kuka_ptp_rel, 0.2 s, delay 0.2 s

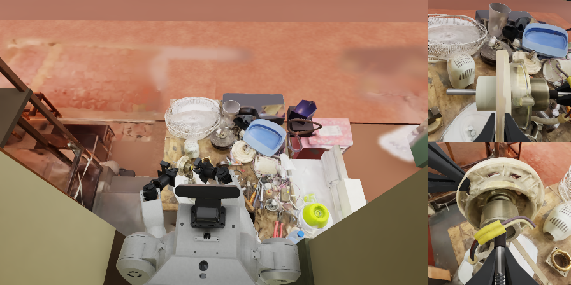R joints 2 0 22 111 31 -40 58, 482 103 346, 37 75 -54, 90 -44 0, 8. L joints -18 -2 14 -124 -8 43 46, 479 205 358, 77 -47 -43, -42 -88 20, 8. Camera -106 -38 1623, 51 3 -86, 2 -100 -2

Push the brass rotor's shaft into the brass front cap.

R: PTP_REL {A1 -0.16, A2 -0.18, A3 0.17, A4 -0.23, A5 -0.48, A6 0.06, A7 -0.36}
R: GRIP(48.2)
L: PTP_REL {A1 -0.05, A2 0.05, A3 -0.19, A4 0.04, A5 -0.05, A6 0.12, A7 0.05}
L: GRIP(0.4)
